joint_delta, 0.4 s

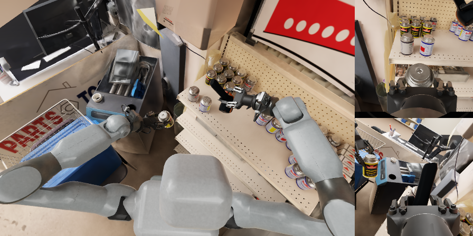R joints -54 -51 26 105 97 4 -47, 493 -193 240, 54 64 -54, 84 -35 42, 53. L joints 65 47 -40 -129 -125 11 12, 426 81 105, 52 -64 -57, -73 -67 9, 66. Camera -13 -2 945, 47 2 -89, 5 -100 0

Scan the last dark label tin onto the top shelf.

R499509493505512498526459 L562522406510497474499459
